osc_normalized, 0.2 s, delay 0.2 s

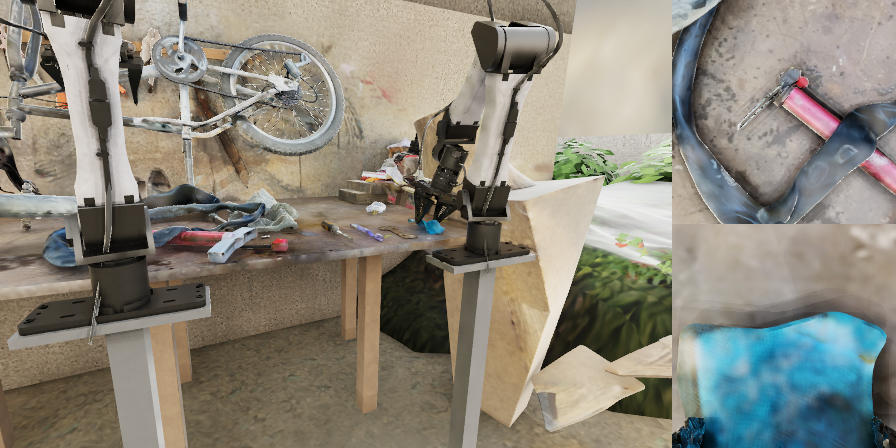R 219 -342 29, 24 23 -95, 0 -97 -23, 56. L 274 355 303, 48 -1 -88, 2 -100 2, 94. Camera -476 202 207, 90 -37 -22, -38 -93 0

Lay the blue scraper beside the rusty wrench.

[0.000, 0.000, 0.000, 0.000, 0.000, 0.000, 0.66, 0.000, 0.000, 0.000, 0.000, 0.000, 0.000, -1.00]
